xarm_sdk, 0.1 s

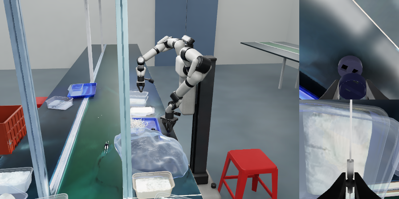R 300 -319 135, 0 -1 -100, 13 99 -1, 7. L 157 243 41, 1 0 -100, -70 71 -1, 24. Camera 449 1797 833, -10 -93 -34, -99 10 0
right.set_servo_cartesian([299.9, -318.8, 135.0, -179.7, -0.1, 172.4])
right.set_gripper_position(70)
left.set_servo_cartesian([156.7, 242.6, 41.0, -179.5, 0.6, -135.2])
left.set_gripper_position(222)

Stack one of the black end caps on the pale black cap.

right.set_servo_cartesian([299.5, -324.9, 134.9, -179.7, -0.1, 171.2])
right.set_gripper_position(18)
left.set_servo_cartesian([158.5, 242.4, 35.9, -179.5, 0.8, -135.4])
left.set_gripper_position(163)
